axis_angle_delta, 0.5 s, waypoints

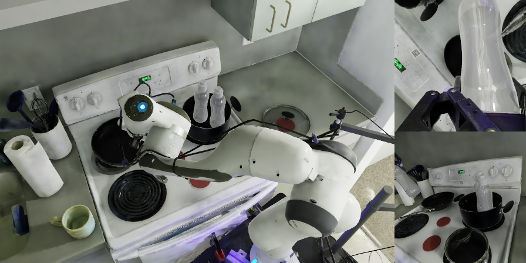R 507 199 312, 50 -19 -85, -49 75 -45, 66. Camera -173 477 1147, 51 -39 -76, -61 -79 0

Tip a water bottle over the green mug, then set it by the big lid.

position: 0.4 -7.3 1.8; rotation: 0.78 -0.34 -0.53 22.4; gripper: 2.7
